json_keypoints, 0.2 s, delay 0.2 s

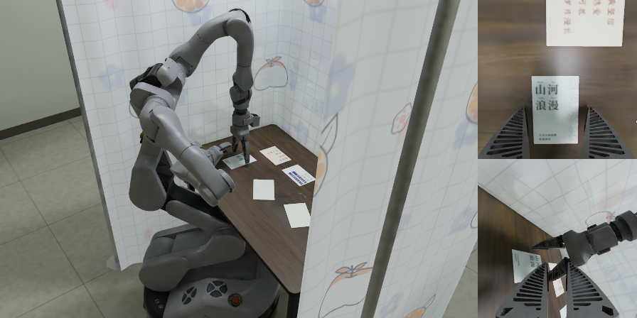R 205 179 135, 37 90 -24, 49 3 87, 35. L 258 285 28, 0 -1 -100, 60 -80 1, 108. Camera 433 -1490 1227, -9 82 -56, 99 10 0
{"right": {"points": [160.3, 71.5, 164.2, 191.3, 178.2, 111.2, 218.1, 180.0, 159.1]}, "left": {"points": [258.4, 286.9, 147.8, 296.3, 234.4, 28.3, 219.3, 336.2, 27.3]}}

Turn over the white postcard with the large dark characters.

{"right": {"points": [160.4, 71.4, 164.3, 191.5, 178.2, 111.5, 218.2, 179.9, 159.0]}, "left": {"points": [256.0, 287.4, 142.0, 293.1, 236.4, 22.5, 218.2, 335.5, 21.5]}}
